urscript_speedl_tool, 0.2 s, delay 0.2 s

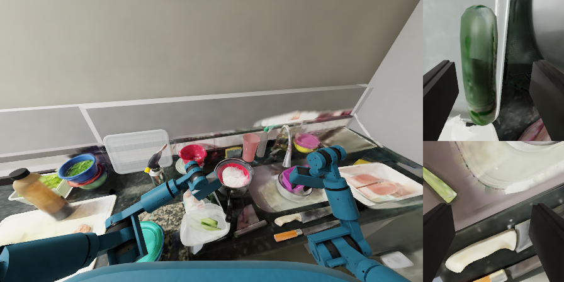R 448 603 452, 6 97 25, 97 0 -22, 50. L 15 691 465, 29 93 21, 84 -36 41, 47. Base. Camera 763, 1 58 81, 100 -1 0

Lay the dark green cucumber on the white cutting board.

speedl(in_tool([0.000, 0.000, 0.000, 0.00, 0.00, 0.00]), a=5) # right
rq_move(76) # right
speedl(in_tool([-0.017, -0.063, 0.159, 0.01, -0.01, -0.03]), a=5) # left
rq_move(88) # left
set_base([0.000, 0.000, 0.00])
